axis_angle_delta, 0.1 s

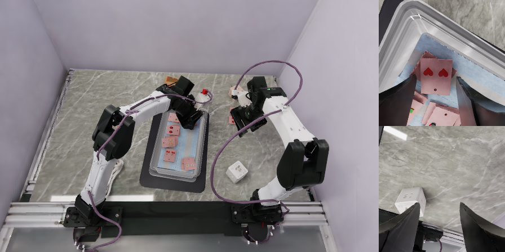R 293 -275 150, 22 11 -97, 44 -90 0, 55. L 377 -58 83, 14 -58 -80, -94 -33 8, 57. Camera -185 21 933, 53 -7 -84, -4 -100 7

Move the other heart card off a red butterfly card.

right position: 0.0 0.0 0.0; rotation: -0.05 0.99 -0.13 0.1; gripper: 5.5
left position: -0.1 0.0 -0.8; rotation: 0.56 0.83 0.00 1.1; gripper: 5.6
